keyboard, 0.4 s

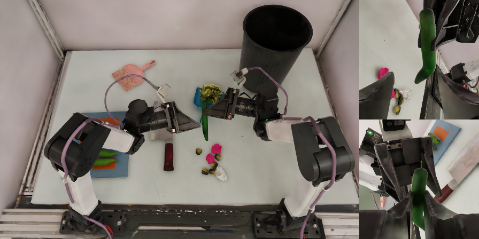R 72 790 498, -96 6 27, 19 84 50, 12. L 31 821 470, 96 6 28, 20 -83 -53, 59. Camera 968, -2 86 51, 100 2 0

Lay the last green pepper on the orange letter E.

R> a13 w3 j1 x12 L> r1
